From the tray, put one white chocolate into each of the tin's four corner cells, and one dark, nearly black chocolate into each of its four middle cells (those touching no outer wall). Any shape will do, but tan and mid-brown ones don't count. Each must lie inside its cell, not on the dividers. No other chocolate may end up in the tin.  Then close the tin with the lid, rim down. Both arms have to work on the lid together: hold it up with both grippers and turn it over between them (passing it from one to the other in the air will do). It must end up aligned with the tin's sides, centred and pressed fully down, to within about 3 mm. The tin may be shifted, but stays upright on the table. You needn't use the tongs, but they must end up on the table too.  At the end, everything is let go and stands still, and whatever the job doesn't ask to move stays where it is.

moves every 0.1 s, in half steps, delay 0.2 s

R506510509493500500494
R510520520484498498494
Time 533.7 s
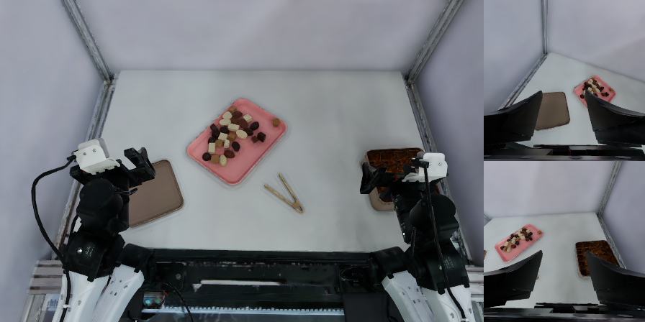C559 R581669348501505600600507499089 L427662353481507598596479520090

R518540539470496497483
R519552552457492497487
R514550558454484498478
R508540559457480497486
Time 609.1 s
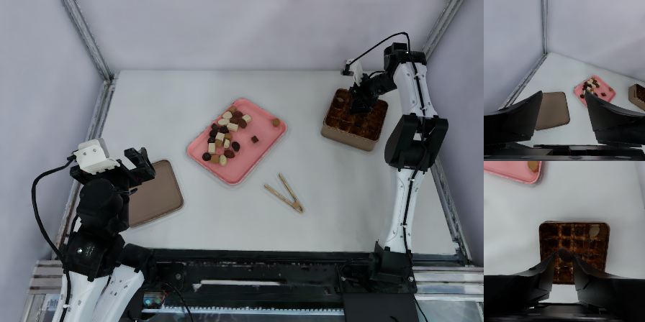C559 R584710424442577525541502591030 L427662353481507598596479520090

R500504503
R499504502
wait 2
R506516502497500498490
R512526501496500495490
R510542503496500495490
R509556502496500495490
R507564500496500495490
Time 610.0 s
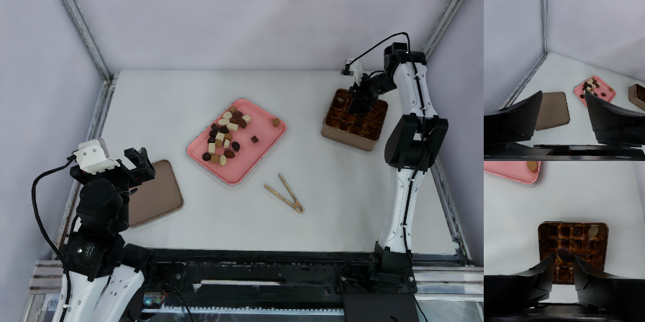C559 R584710424442577526541501591030 L427662353481507598596479520090

R509554502
R508528509504500495490
R509508512506500495490
R506500509504500495514
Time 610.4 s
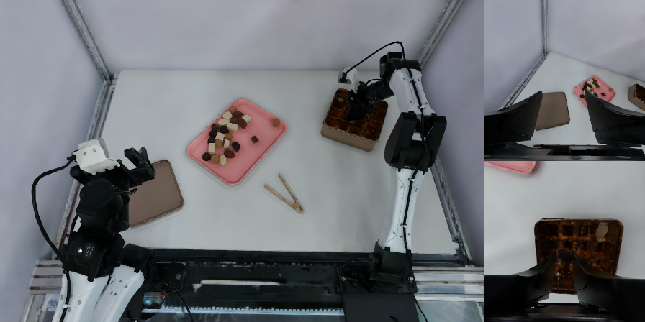C559 R584719423442578523541505591030 L427662353481507598596479520090

R506500505504500495506
R506500502501500496505
R507500500
R504498501
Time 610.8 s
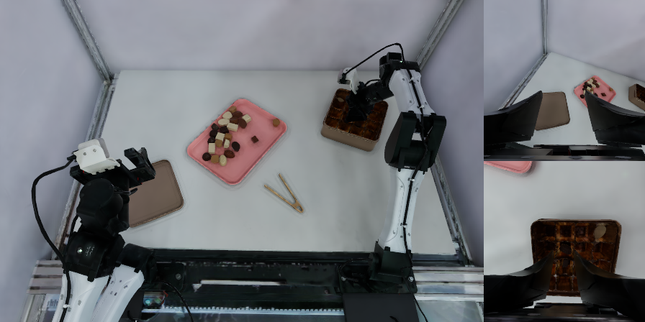C559 R584719424442578524541502591038 L427662353481507598596479520090

R503498500
hold
R502472501507500498500
R500448503511500498500
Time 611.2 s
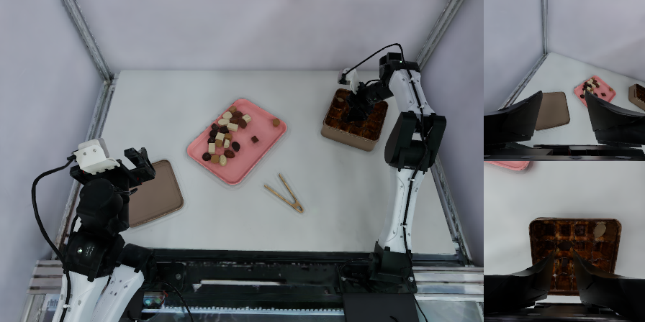C559 R585720424443579524542502591036 L427662353481507598596479520090

R499418504517500498500
R498392506521500498500
R478408499510498503500
R459434491497498508500
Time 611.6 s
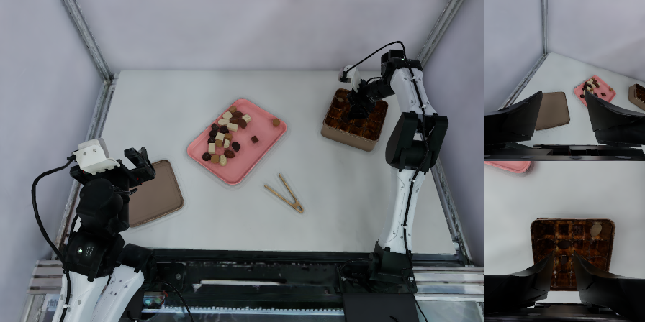C559 R585715425444578527542498591036 L427662353481507598596479520090

R413466476488496509500
R369496458483494510500
R331518445481494508500
R321500452491494506500
